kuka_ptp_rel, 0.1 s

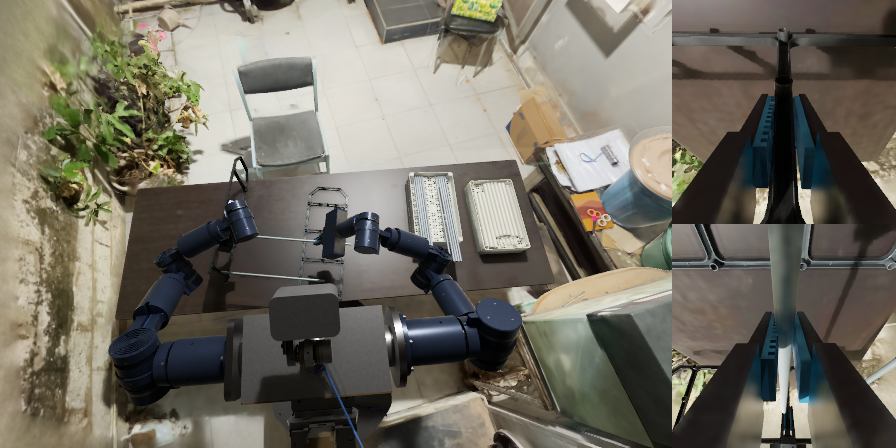R joints 145 -97 28 89 51 -82 -4, 370 5 173, 9 55 -83, -99 16 -1, 8. L joints -135 -85 156 -98 -33 131 30, 416 339 176, 6 40 -91, -99 16 1, 11. Camera 1 -48 1277, 37 -2 -93, -8 -100 -1

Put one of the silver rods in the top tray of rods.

R: PTP_REL {A1 -0.01, A2 0.32, A3 0.23, A4 0.23, A5 0.06, A6 -0.18, A7 -0.01}
R: GRIP(0.0)
L: GRIP(0.0)
